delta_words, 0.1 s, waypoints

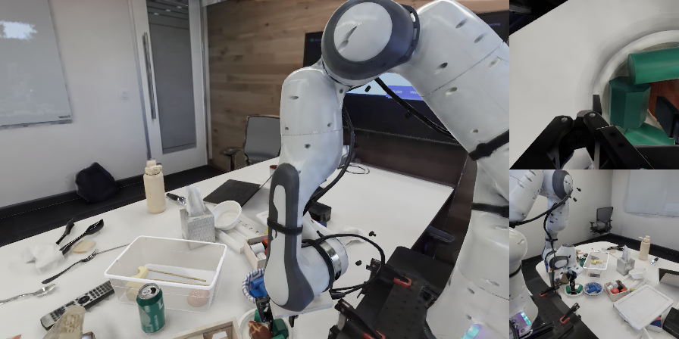R 87 614 487, 1 100 0, -97 1 -23, 55. Camera 657, 1 35 94, 100 -3 0

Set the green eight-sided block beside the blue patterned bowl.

R left 4 down 12 away 1 ccw 1 close 1
